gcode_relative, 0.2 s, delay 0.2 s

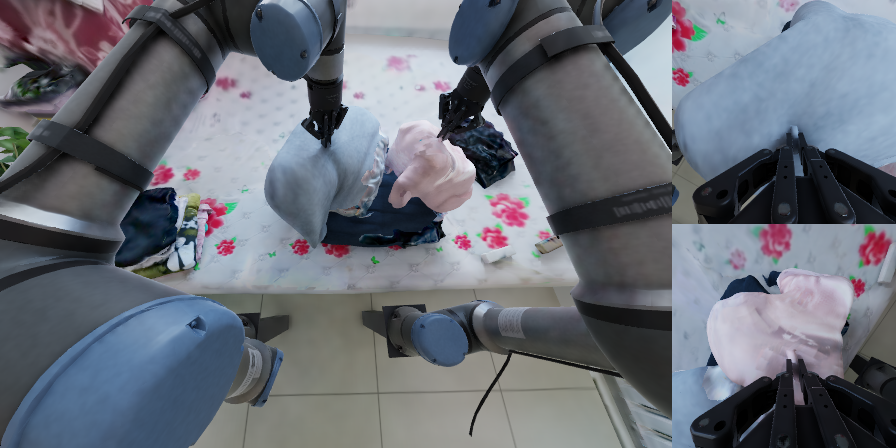R 511 -358 391, 0 1 -100, -90 -44 0, 9. L 514 -30 370, 0 0 -100, 60 -80 0, 9. Camera 91 -26 761, 40 -5 -92, -5 -100 3

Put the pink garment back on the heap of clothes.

T1 G91 G1 X5.8 Y37.5 Z-3.8 A1.7 B-0.1 C0.9 S0.0
T2 G91 G1 X0.2 Y0.5 Z0.1 A0.0 B0.0 C0.0 S0.3
